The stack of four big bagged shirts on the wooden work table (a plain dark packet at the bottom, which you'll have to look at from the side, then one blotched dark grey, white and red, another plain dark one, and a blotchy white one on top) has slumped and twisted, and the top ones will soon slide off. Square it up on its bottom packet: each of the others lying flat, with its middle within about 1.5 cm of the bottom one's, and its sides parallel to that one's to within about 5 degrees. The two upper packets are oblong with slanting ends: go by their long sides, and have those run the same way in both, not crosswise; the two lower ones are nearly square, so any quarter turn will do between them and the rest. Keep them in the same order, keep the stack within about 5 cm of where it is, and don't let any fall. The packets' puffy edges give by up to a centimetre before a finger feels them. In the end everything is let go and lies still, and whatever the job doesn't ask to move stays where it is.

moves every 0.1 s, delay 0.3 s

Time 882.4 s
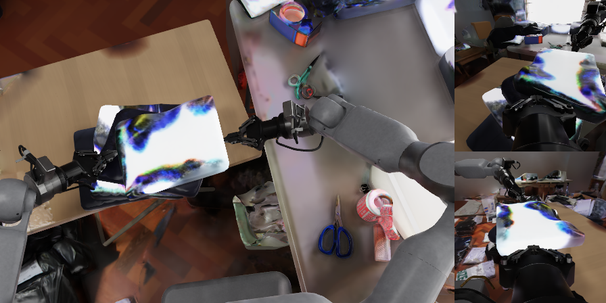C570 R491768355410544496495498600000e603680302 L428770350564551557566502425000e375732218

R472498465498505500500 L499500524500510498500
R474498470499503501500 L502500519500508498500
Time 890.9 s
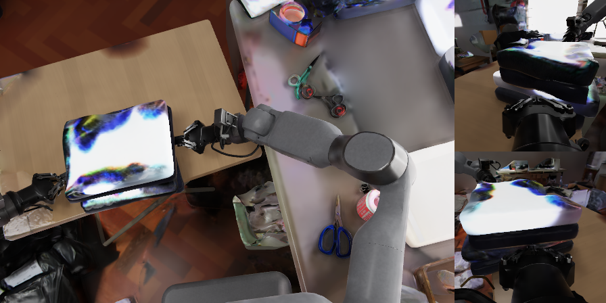C570 R454786361413549501501499600004e575694314 L397788340572537559563500423004e371721219

R527484503500500500540 L471485488500500500540
R526481501500500500535 L474483487500499500534
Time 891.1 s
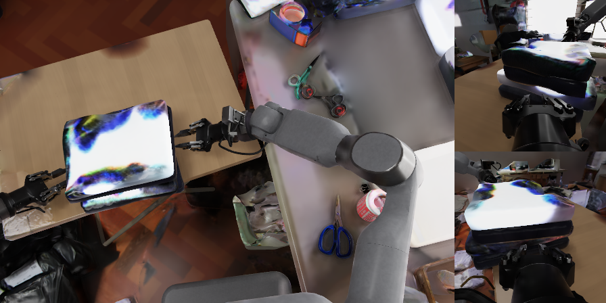C570 R460785363413549501501499600034e579693313 L392787339572537559563500423034e371721219

R524478500500500500519 L477480486500499501519
R522477498500500499508 L481480483500500501507
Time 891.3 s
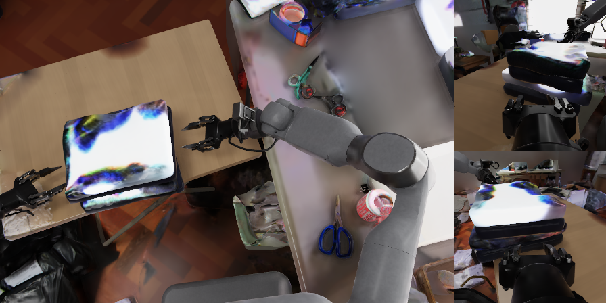C570 R466782364413549502502499600060e584691312 L386784336572538558563500422060e370719219

R512486498 L490488490
R503495498 L497497496
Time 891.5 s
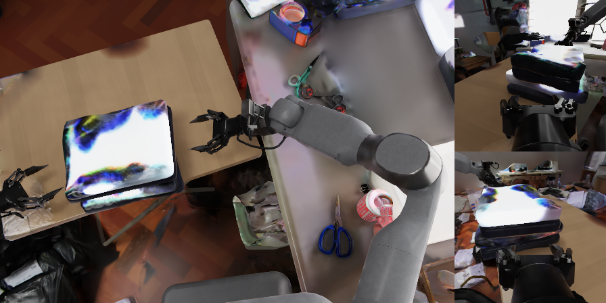C570 R471778364413549502502499600082e588688310 L381780333572538559564500423082e369717218

R500502498
R501502499
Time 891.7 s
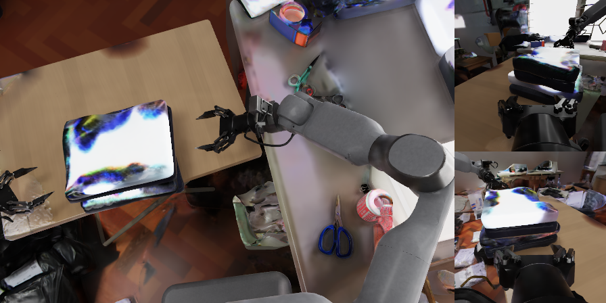C570 R475774364413549502502499600087e591686309 L378776331571538559564501423086e369715216

R501502500
R501502500
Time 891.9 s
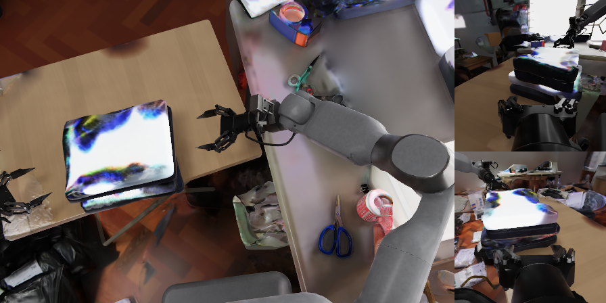C570 R475773364413549502502499600087e592685308 L377776330571538559564501423086e368714215

hold
hold
